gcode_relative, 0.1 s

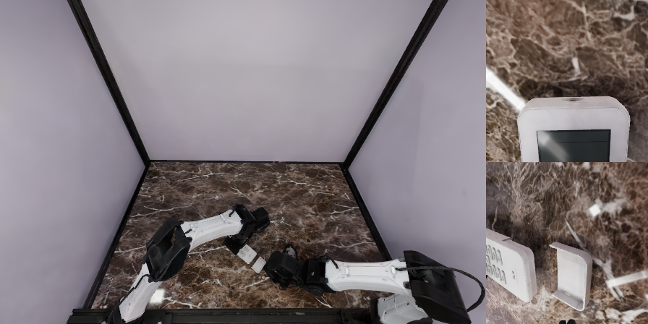R 161 -50 53, 38 45 -81, -52 -61 -59, 0. L 259 64 32, 11 13 -99, 76 -65 0, 55. Camera -88 60 874, 69 -2 -72, -1 -100 3

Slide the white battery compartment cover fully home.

T1 G91 G1 X0.3 Y0.5 Z-6.3
T2 G91 G1 X-0.1 Y-0.3 Z-2.2 A0.0 B0.0 C0.0 S52.7
